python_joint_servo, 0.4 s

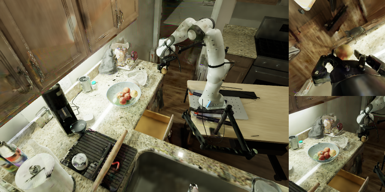R joints -32 25 -12 -122 11 138 -3, 385 -371 28, -10 12 -99, 76 65 0, 82. Camera 439 1014 1027, 8 -71 -70, -99 -11 0
arm.servo_j([-0.551, 0.442, -0.218, -2.122, 0.188, 2.407, -0.047])
arm.gripper.move(0.082)

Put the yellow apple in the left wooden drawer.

arm.servo_j([-0.553, 0.430, -0.217, -2.144, 0.192, 2.435, -0.061])
